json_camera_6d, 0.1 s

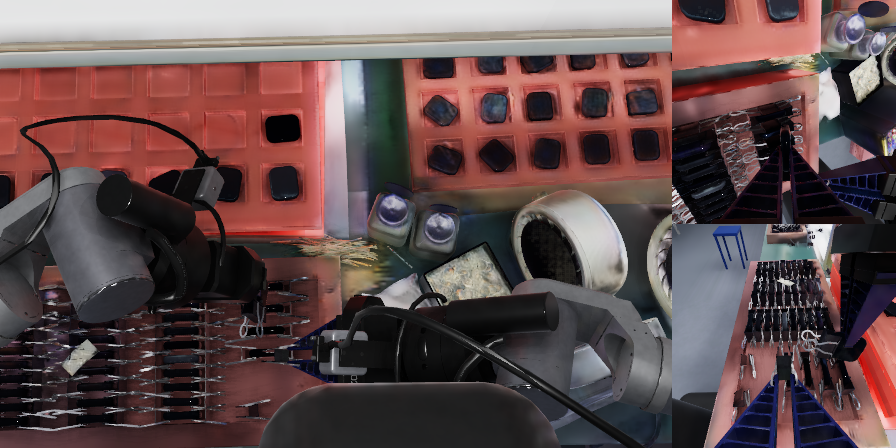R -45 146 960, -86 12 50, -3 -98 19, 14. L -95 74 971, 40 17 90, 92 -4 -40, 9. Camera 1062, 0 -20 -98
{"right": {"position": [-0.045, 0.146, 0.960], "rotation": [-0.509, -0.155, -0.847, -0.025, -0.981, 0.195], "gripper": 0.014}, "left": {"position": [-0.095, 0.074, 0.971], "rotation": [0.028, -0.985, 0.172, 0.916, -0.043, -0.398], "gripper": 0.009}}

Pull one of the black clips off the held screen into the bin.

{"right": {"position": [-0.054, 0.155, 0.964], "rotation": [-0.523, -0.154, -0.838, -0.032, -0.979, 0.200], "gripper": 0.000}, "left": {"position": [-0.094, 0.074, 0.971], "rotation": [-0.372, -0.868, 0.329, 0.838, -0.466, -0.283], "gripper": 0.000}}
